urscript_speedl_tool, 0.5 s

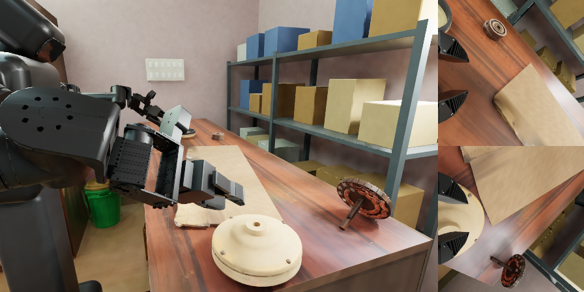R 22 238 434, 60 59 54, 80 -42 -43, 41. L -266 244 1295, 81 58 -6, -36 41 -84, 41. Camera 352, 0 27 96, 100 1 0

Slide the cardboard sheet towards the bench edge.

speedl(in_tool([0.015, -0.065, -0.008, 0.14, 0.03, -0.64]), a=5) # right
rq_move(148) # right
speedl(in_tool([0.051, 0.000, 0.081, -0.14, 0.02, 0.64]), a=5) # left
rq_move(147) # left
